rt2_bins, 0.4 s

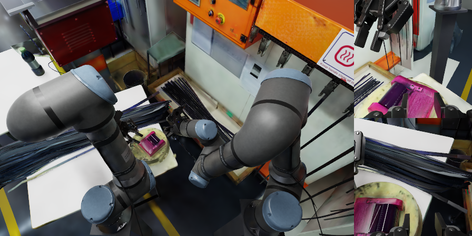R 404 102 167, 46 54 -71, 77 -64 0, 36. L 340 242 148, -22 -84 -50, -97 26 0, 37. Camera -141 32 1084, 54 2 -84, 4 -100 -1

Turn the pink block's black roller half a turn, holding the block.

1 128 128 128 128 128 128 150 128 128 128 128 128 128 149
